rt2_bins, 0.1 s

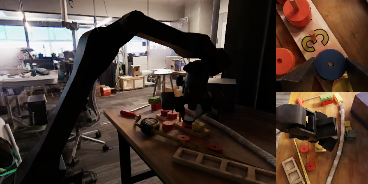R 466 44 43, 27 38 -89, 81 -59 -1, 33. Camera 26 -325 249, 54 82 -21, 83 -55 -2

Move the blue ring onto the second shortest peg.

0 128 128 128 128 128 128 111
